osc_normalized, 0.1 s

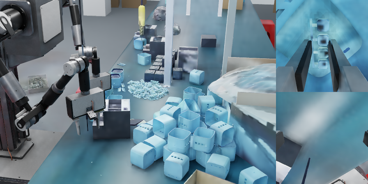R 394 -412 112, 1 3 -100, -69 -72 -3, 82. L 308 -7 18, -1 0 -100, -68 -73 1, 15. Camera 850 -1698 881, -17 90 -41, 98 19 0

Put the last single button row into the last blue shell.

[0.000, 0.000, 0.000, 0.000, 0.000, 0.000, -1.00, 0.003, 0.001, 0.001, 0.001, 0.000, 0.013, 0.28]
